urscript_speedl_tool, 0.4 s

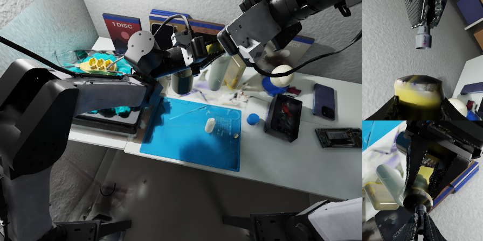R 120 227 318, -36 80 47, -63 -58 51, 7. L 107 285 357, 95 -26 17, 29 55 -78, 30. Camera 549, 2 88 47, 100 -2 0

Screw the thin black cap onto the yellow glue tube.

speedl(in_tool([-0.014, -0.007, 0.008, -0.07, -0.03, -0.01]), a=5) # right
rq_move(255) # right
speedl(in_tool([0.000, 0.000, 0.000, 0.00, 0.00, 0.00]), a=5) # left
rq_move(255) # left
